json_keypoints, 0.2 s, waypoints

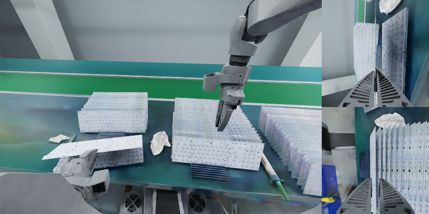R 144 -210 199, -17 4 -98, 98 -11 -18, 22. L 75 288 120, 89 14 -42, -42 -6 -91, 3. Base. Camera -235 26 568, 81 0 -59, 0 -100 0
{"right": {"points": [164.3, -214.5, 316.7, 123.2, -207.3, 202.3, 163.9, -212.0, 194.9]}, "left": {"points": [-32.5, 271.1, 170.6, 70.0, 287.5, 109.4, 79.6, 288.9, 130.1]}, "base": [0.0, 0.0, 0.000]}

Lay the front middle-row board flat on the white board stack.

{"right": {"points": [163.5, -217.5, 314.9, 121.1, -211.1, 200.8, 163.7, -216.1, 193.0]}, "left": {"points": [-32.4, 271.9, 161.8, 70.3, 288.3, 101.3, 78.9, 289.4, 119.3]}}
